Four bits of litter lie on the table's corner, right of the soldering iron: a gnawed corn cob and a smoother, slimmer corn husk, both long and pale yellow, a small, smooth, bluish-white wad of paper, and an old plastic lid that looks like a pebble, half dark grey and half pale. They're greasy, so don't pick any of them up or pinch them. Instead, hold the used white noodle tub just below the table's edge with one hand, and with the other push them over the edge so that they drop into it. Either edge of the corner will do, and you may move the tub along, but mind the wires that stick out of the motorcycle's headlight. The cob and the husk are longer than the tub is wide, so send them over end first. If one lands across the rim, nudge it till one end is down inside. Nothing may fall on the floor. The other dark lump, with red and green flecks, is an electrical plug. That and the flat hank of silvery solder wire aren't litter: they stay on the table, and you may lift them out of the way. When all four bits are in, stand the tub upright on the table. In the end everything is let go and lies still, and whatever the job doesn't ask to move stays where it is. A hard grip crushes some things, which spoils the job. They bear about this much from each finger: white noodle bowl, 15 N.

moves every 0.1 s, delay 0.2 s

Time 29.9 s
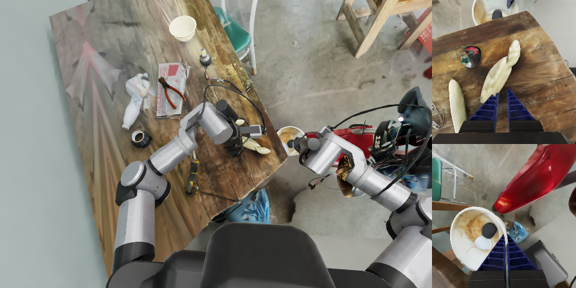C570 R565733322507592539573522435005e604652251 L504716321535594503509500400020e433655277

R496500511 L494493494500499500493
R491500522 L487487487500499500493
R488500526 L484477493500499499500
R491500524 L484471502500499498500
R494500516 L488476506
R494500515 L483488512501498498500
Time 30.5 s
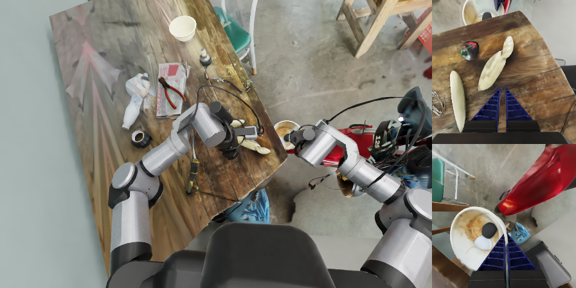C570 R562733331507592539573522435005e599653256 L499710318535593503510499401013e427654276

R492501517 L475496519
R491499518 L472499521500497499500
R492499518 L474499520500497498500
R492500518501501500500 L472499521500497498500
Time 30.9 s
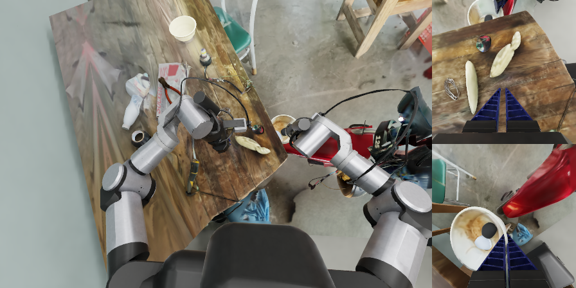C570 R559733337507592539573522435005e594654260 L490705324537593505512500401013e422651276

R493500517 L472500521500497499500
R493500518 L473501521500497499500
R493500518 L474501521500498498500
R493500516 L476501518
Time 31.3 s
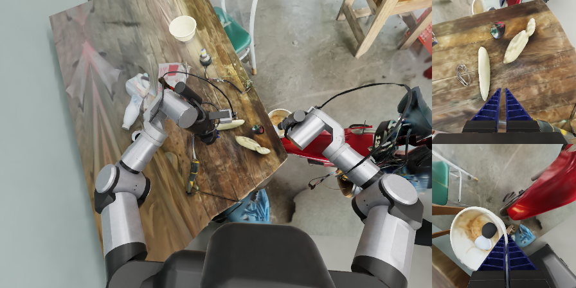C570 R557733345507591540572523435005e587654265 L480705332539592506514501401013e419649275

R496500510 L484500512500498499500
R496499509 L488502509
R496500509 L489504508500498499500
R495500508 L490504508
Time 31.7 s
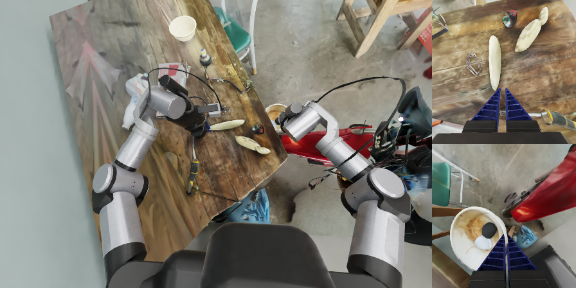C570 R554733350507591540572523435005e581653268 L471706338540592507516500401013e419647275

R496500506 L491503506
R496500505 L494502505
R497499505 L496502504
R497499504 L496501504
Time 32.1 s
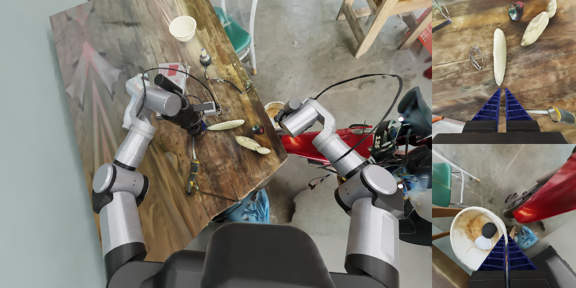C570 R553733353508591540572523435005e578653270 L467708341540591507517500402013e419647276

R497500504 L496501503500499499500
R497500504 L496501503
R497499504 L496502503
R498499502 L497501502
